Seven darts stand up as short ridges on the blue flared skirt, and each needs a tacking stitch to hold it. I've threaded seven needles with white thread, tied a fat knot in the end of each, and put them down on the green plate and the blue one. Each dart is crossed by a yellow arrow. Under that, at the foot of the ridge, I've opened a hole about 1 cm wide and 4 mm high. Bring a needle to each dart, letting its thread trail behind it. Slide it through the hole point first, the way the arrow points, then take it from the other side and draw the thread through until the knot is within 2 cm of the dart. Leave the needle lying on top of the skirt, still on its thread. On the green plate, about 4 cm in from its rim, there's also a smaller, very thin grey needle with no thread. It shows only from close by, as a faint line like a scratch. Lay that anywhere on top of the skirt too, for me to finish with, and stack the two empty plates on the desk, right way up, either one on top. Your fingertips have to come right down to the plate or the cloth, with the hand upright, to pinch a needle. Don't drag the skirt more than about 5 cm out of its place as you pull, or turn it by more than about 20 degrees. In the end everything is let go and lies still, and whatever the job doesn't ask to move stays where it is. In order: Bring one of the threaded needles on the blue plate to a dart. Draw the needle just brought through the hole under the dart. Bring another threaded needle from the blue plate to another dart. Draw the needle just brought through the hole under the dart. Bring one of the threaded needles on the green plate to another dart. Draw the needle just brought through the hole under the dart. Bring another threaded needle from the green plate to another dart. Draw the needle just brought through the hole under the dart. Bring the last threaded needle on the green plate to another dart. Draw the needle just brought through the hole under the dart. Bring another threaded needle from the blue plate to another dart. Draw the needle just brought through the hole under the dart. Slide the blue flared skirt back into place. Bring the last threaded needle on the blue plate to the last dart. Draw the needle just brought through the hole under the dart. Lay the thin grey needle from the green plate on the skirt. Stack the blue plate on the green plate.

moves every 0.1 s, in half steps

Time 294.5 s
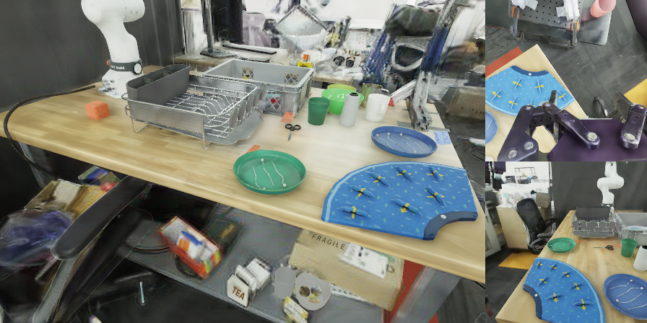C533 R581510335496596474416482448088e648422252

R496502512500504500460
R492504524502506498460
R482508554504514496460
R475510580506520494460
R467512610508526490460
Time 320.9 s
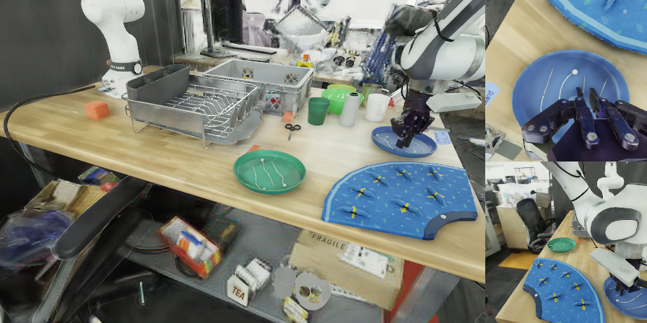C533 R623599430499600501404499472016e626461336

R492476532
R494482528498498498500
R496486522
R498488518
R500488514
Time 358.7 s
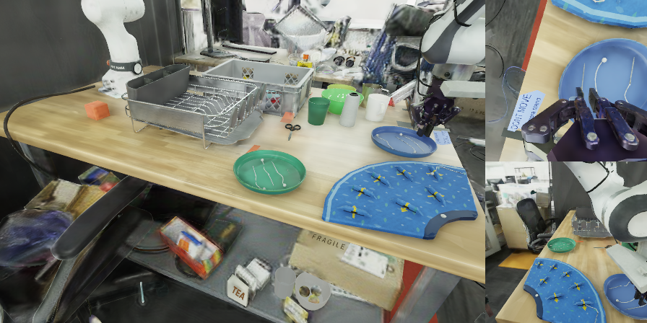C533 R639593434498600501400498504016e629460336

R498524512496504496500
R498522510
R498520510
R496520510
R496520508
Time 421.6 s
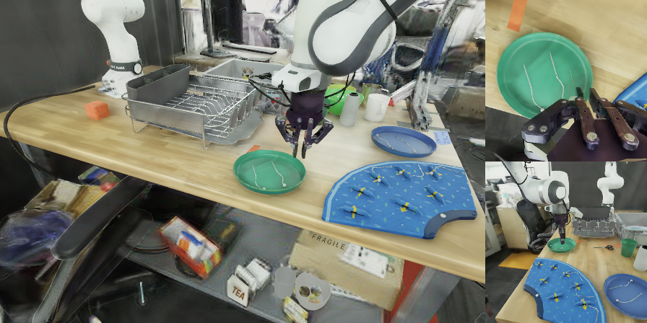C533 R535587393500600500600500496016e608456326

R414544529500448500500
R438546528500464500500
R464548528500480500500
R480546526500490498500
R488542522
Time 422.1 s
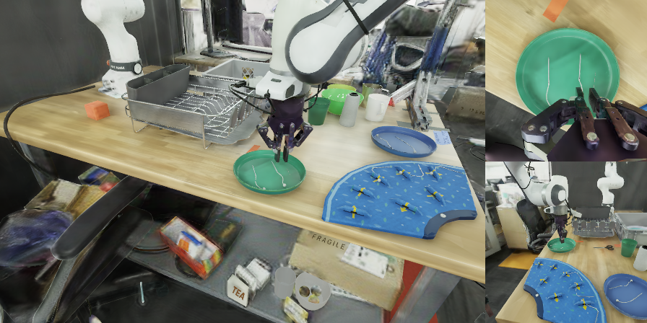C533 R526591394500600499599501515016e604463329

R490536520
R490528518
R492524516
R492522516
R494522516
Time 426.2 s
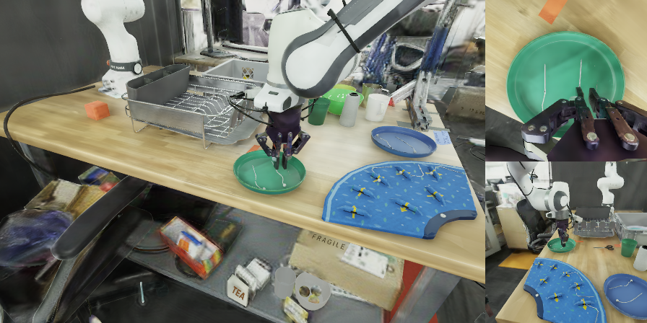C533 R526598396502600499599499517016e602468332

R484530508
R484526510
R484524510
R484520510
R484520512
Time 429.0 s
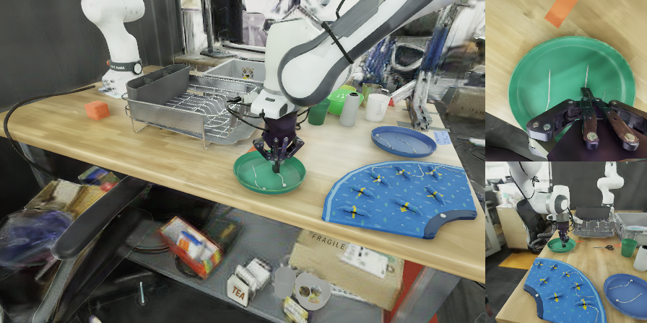C533 R524601397500600500598500519001e601472333

R504504498
R504494498
R504486498
R504462498
R504440498
R504412498
R506386496
R510376488498504500499
R518376476498508500499
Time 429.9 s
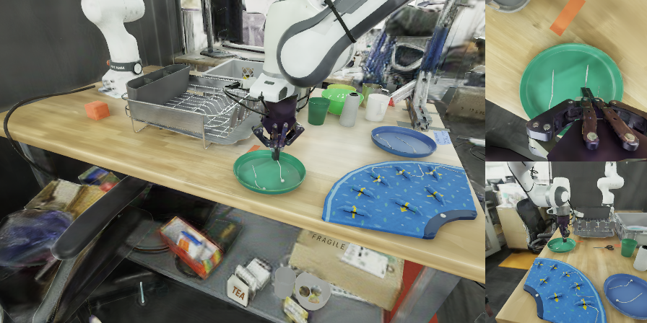C533 R523591399500600501598500518001e602467331

R538398450496522500499
R555418424496534500499
R579442395494550500499
R595456377496562500499
R609464361498574500499
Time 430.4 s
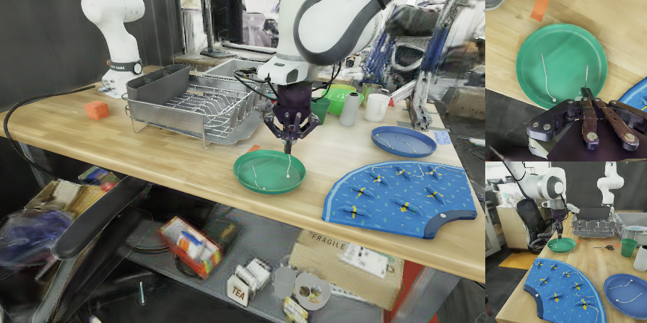C533 R530583388500600498600500495001e607454325

R621466353500580500499
R625466353502582500499
R627464357502580500499
R621466375502572500499
R613470393504566500499
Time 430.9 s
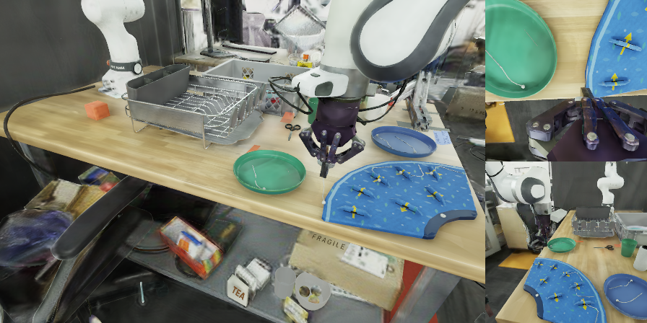C533 R545583368499600496589498455001e613440314

R595482427506550500499
R580494455506538500499
R564508484504524502499
R550518504504516502499
R540526516504512502499
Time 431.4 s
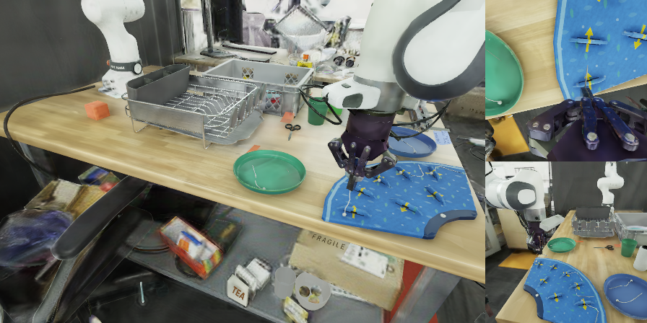C533 R559587361500600497578498437001e616436309

R532534520504508502499
R524538518502506502499
R518540516
R510532512
R504524512
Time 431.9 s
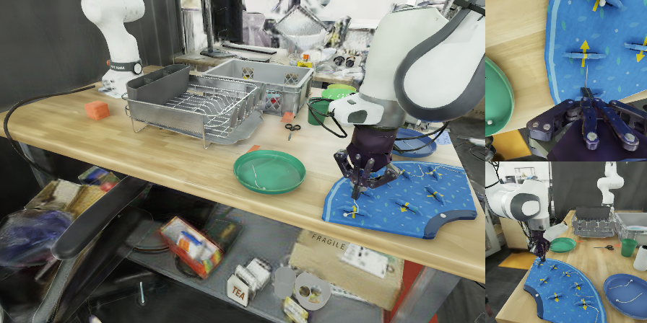C533 R564594363500600496576498435001e615440314

R498512508
R496502508
R496494506
R498488506
R498488506506502502499
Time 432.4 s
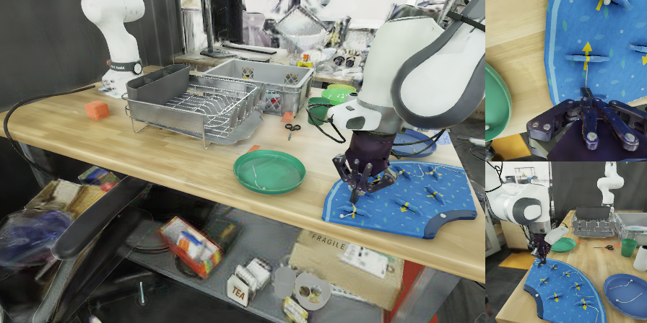C533 R564598363499600496576498436001e615442316

R498488504
R500488504
R502488500
R504490498
R504490496
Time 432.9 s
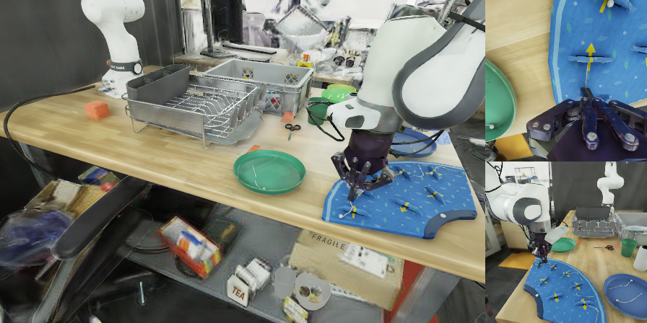C533 R563597365498600498576500435001e615442316

R506490494
R506490494
R506492496
R504494498
hold
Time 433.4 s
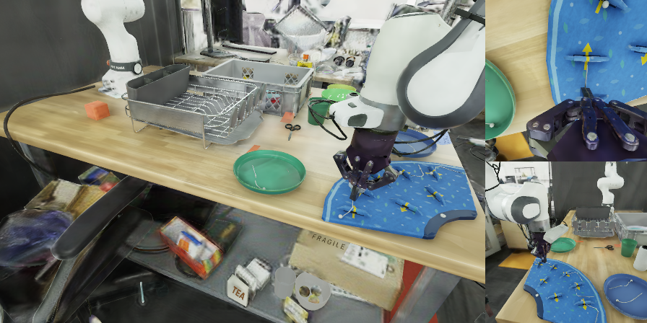C533 R564596364498600498576500435001e615441315

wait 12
R498504500
R498506500
R498508500
R498512500
R498516500
R496518500
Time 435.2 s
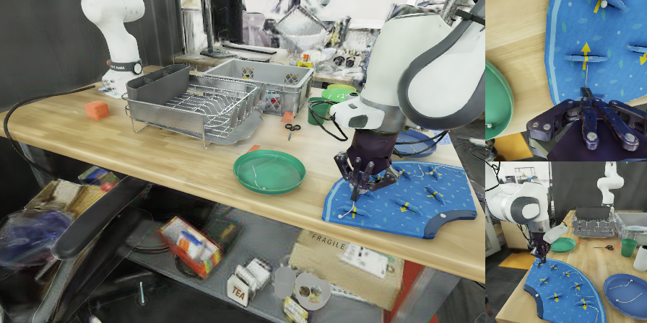C533 R564596364499600498576500435001e615441315

R496518502
R496518502
R494516504
R494514504
R494512506
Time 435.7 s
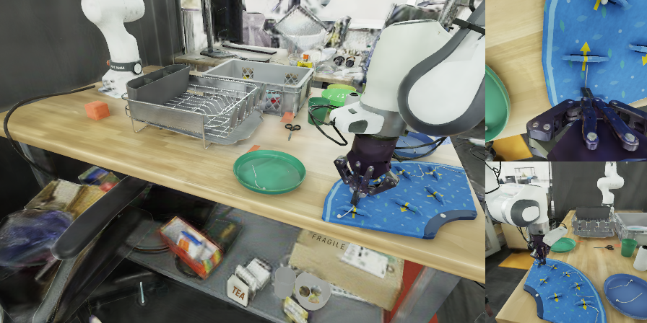C533 R564598363499600498576500435001e614442316

R494510506
R494508506
R494508506
R494506506
R494506508
R494506506
R496504506
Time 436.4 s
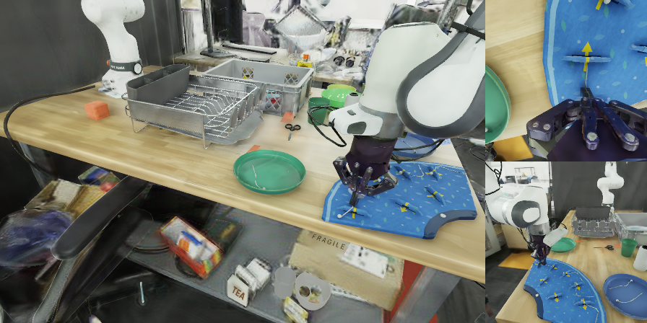C533 R564599363499600498576500435001e614442317

R496504504
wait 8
R504502498
R506502498
R510502502
R514502506
R518502510
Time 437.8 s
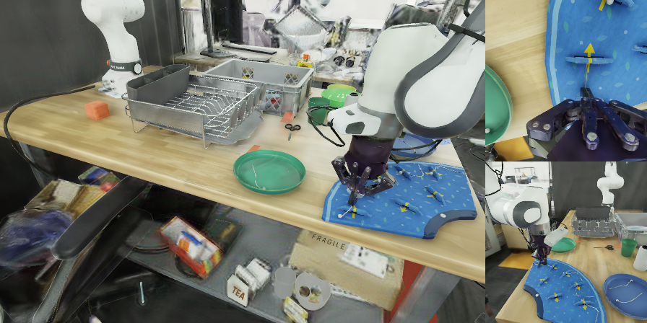C533 R563600364498600499576500435001e614443317

R522502516
R524502520
R524506522
R524506522
R524506520
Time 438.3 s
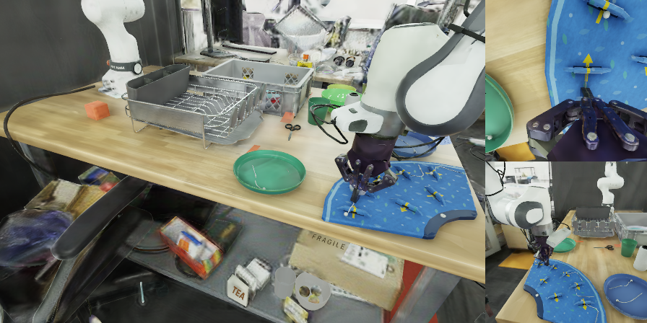C533 R566600367498600499575501434001e615443318

R520506516
R520506514
R520508514
R520512514
R520512514
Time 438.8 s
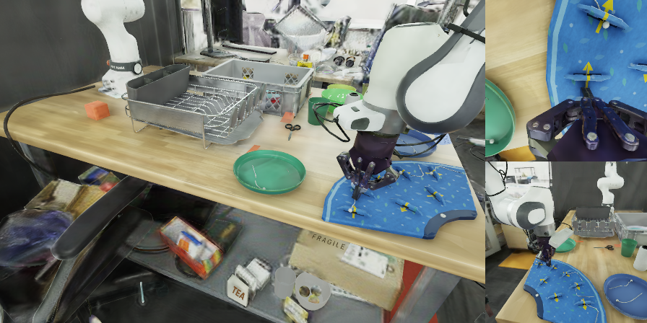C533 R567600369498600500575501434001e615443319

R518510510
R516506508496496500499
R516504506496496498499
R514508504496496498499
R514508502496496498499
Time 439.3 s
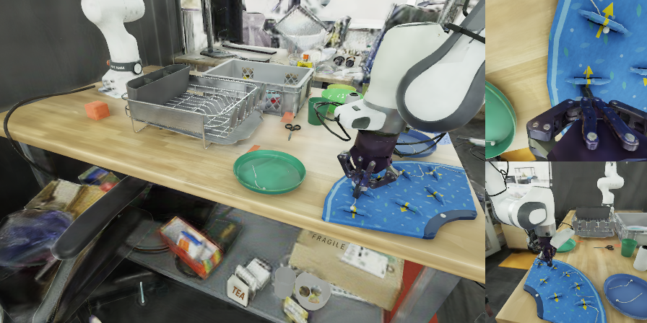C533 R568600370498600500575501434001e616444319

R512506502496496498499
R512506502
R512504502
R500500500500500500499
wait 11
R502500500
R504500500498500500499
R508500502
R512500502496498500499
R516498502
R518498502496496500499
R518498502496496500499
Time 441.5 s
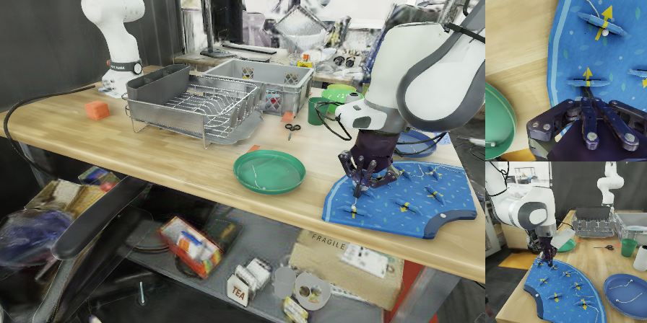C533 R569600371498600500575501434001e616444319

R516496500496496500499
R514498498
R512498496
R510498496
R510502496
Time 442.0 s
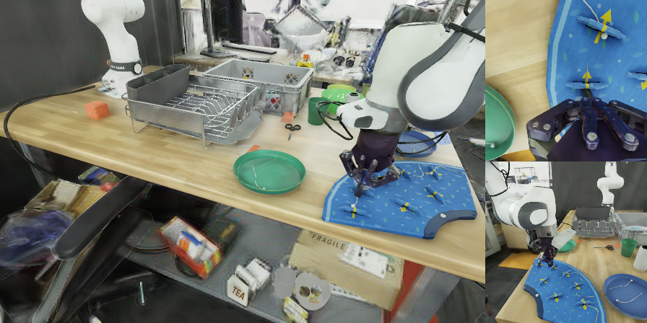C533 R569600371498600500575501434001e617444319

R510502496
R510502496
R500500500500500500499
hold
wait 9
R500500500500500500515
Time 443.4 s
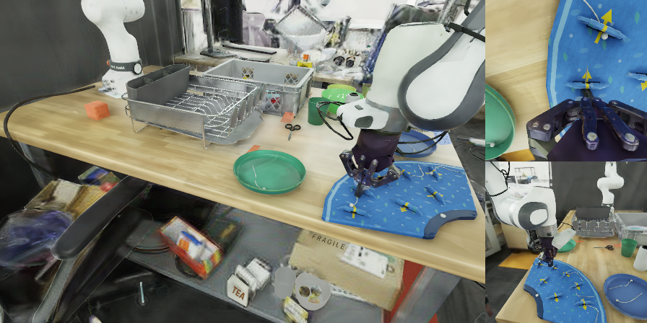C533 R570600371498600500576501435002e617444319

R500500500500500500515
R500494500500500500513
R500490500
R500480500498500498500
R502468500
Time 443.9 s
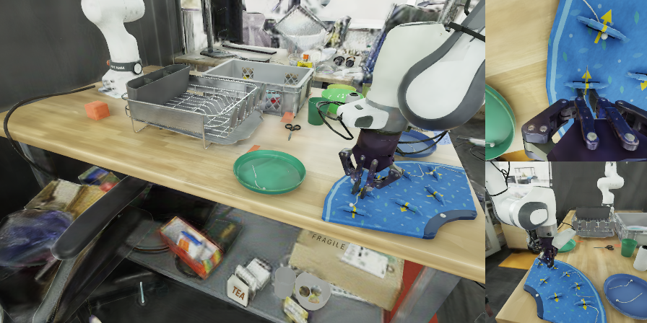C533 R570600371498600500576501435016e617444319

R506464508
R510458514
R518460522
R524464528500498498500
R528472530
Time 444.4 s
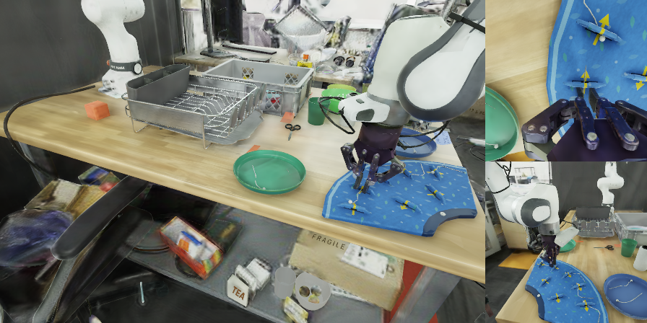C533 R572597374499600499575500434016e619443319

R528480530502496498500
R526488526
R520494520
R510500512
R502504508
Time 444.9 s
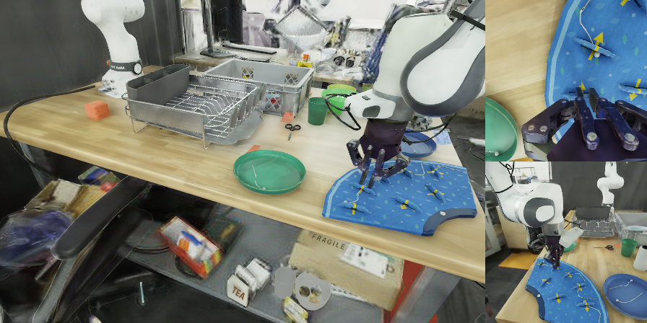C533 R576597378500600500575500434016e620443320

R498508506
R496510506
R496512504
R494514502
R492512500
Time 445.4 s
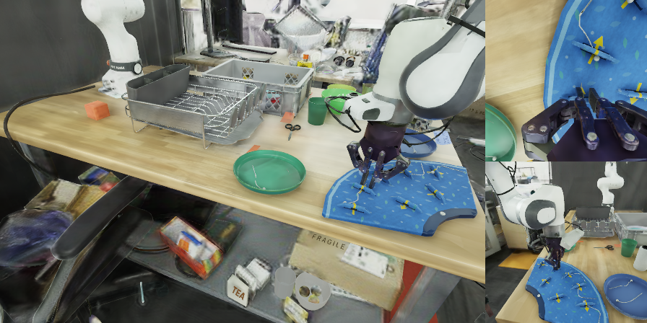C533 R577599378500600499575499434016e620444321

R490510500
R490504504
R490502504
R490502504
R490502504
R490502504
R490502504
R490502504
R490502504
R490502504
R490502504
R490502504
R490502504
R490502504
R490502504
R490500504
R490498504
R490492504
R490488504
R490486504
R490484504
R490484504
R490484504
R490484504
R490484504
R492486502
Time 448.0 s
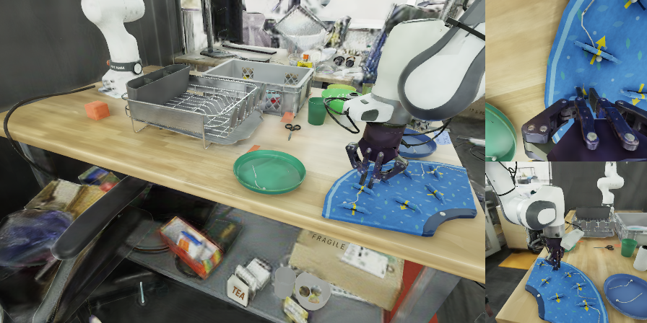C533 R576599378500600499576500435016e620444321

R496488500
R498490498
R500492496
R502494496
R506498494
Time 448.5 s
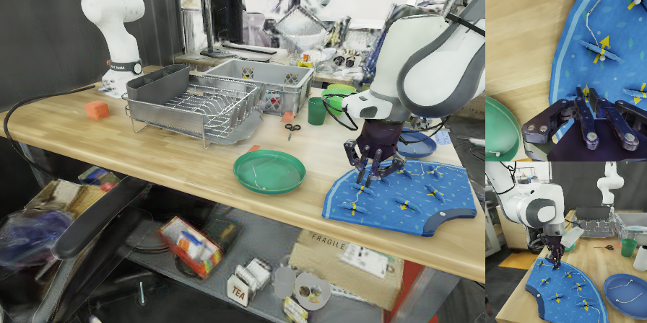C533 R575598379499600500577501436016e620444321

R506500494
R506500494
R506500496
R504500498
hold
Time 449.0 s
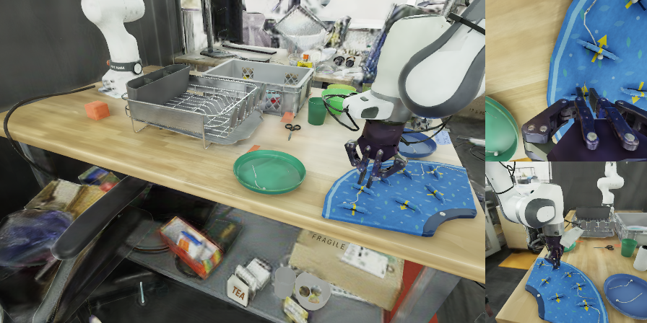C533 R575598378500600500577500436016e620444320

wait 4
R502502502
R500506502
R500508500
R498510500
R498512500
R496514502
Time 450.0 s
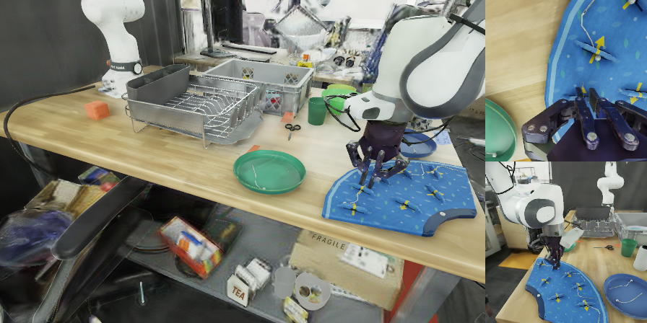C533 R576598378500600500576500435016e620444320

R496516502
R496516502
R494516502
R494514502
R492514504
R492514504
R492512506
R492510506
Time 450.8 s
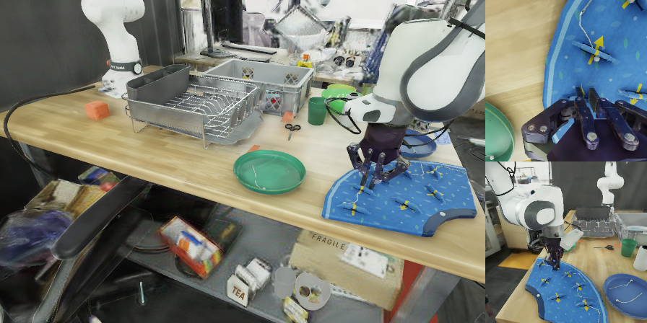C533 R576599378500600499576500435016e620444321

R492506506
R494502506
R496502504
hold
hold
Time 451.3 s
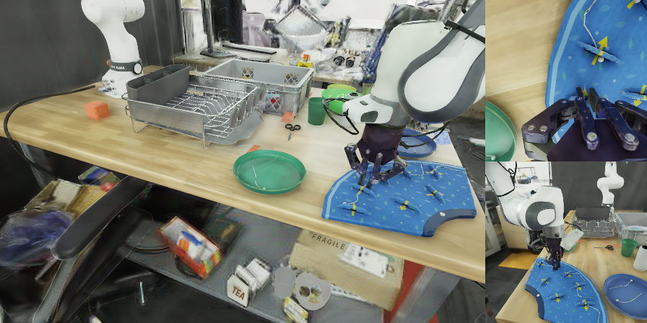C533 R575600378500600500577500436016e619445321

hold
hold
R502502500500502500484
R502500500500502500484
R502504500500502498488
R504504498
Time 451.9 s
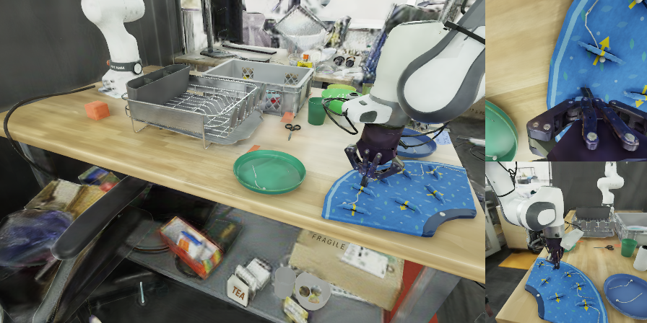C533 R575600379500600500576501435001e619445322

R504504498
R504504498
R506500500
R506496502
R512492508498496500500
R516492516498494500500
R522492524498488500500
R524490528498484498500
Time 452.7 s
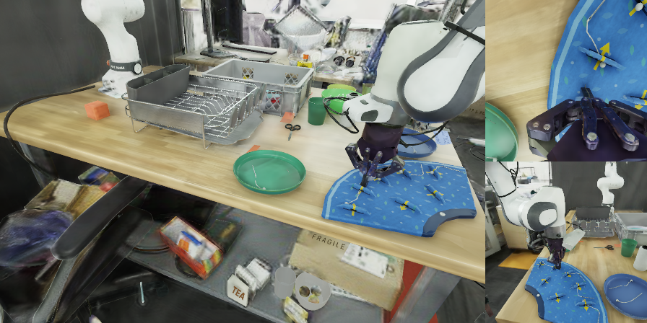C533 R576600381500600501578501437001e619445322

R520494522498484498499
R514498518498486498500
R512500514496486500499
R514502514496486500499
R516502516496488500499
